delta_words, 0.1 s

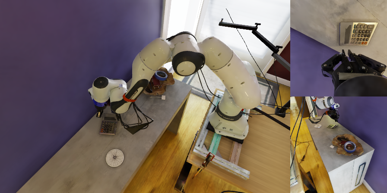R -286 955 617, -22 97 12, -8 10 -99, 20. Camera 1032, 0 79 62, 100 0 0

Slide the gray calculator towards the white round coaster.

R left 18 down 3 away 6 tipaway 2 tipleft 1 open 1
